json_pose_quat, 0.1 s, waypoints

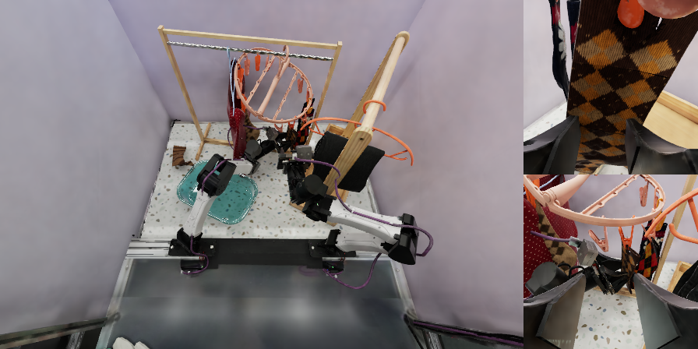R 270 -94 381, 98 9 16, 9 -100 2, 52. L 470 -129 208, 42 -85 32, -90 -44 1, 43. Camera -169 8 973, 49 0 -87, 1 -100 1
{"right": {"position": [0.270, -0.094, 0.381], "rotation": [0.027, -0.649, -0.037, -0.760], "gripper": 0.052}, "left": {"position": [0.470, -0.129, 0.208], "rotation": [0.433, 0.497, -0.305, 0.688], "gripper": 0.043}}

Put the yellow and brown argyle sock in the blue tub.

{"right": {"position": [0.270, -0.095, 0.381], "rotation": [0.025, -0.650, -0.039, -0.759], "gripper": 0.051}, "left": {"position": [0.467, -0.132, 0.216], "rotation": [0.435, 0.499, -0.306, 0.684], "gripper": 0.000}}
